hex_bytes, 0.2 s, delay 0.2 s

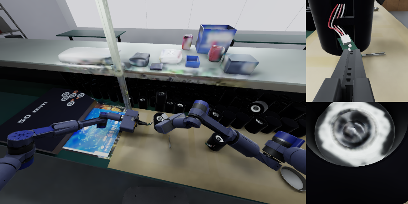R 52 556 365, -33 79 52, 85 0 53, 82. L -62 598 387, 97 19 -14, -15 0 -99, 0. Base. Camera 731, -1 71 70, 100 2 0

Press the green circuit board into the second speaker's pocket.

8008008008028067FF7BC7BA7DF87C800800800FFF800800800
